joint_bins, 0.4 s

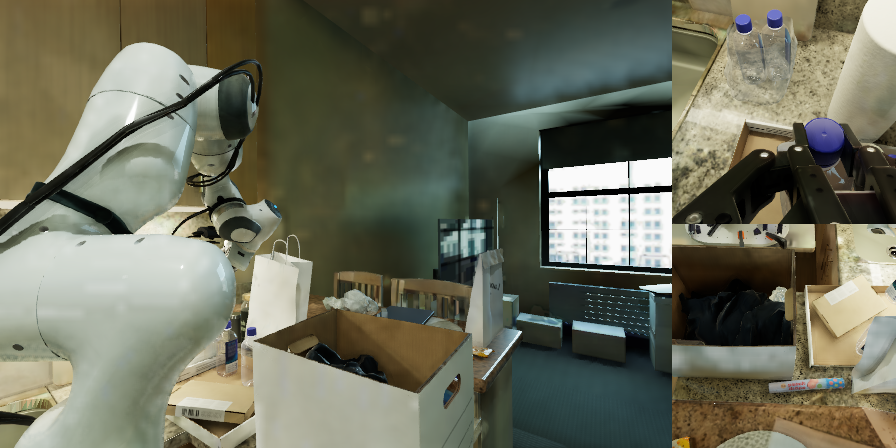R joints 36 24 7 -104 62 135 77, 455 565 324, -18 72 -68, 98 21 -3, 28. Camera -106 -354 514, 80 59 0, 59 -80 -1

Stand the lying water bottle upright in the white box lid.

125 151 140 137 160 139 96 0
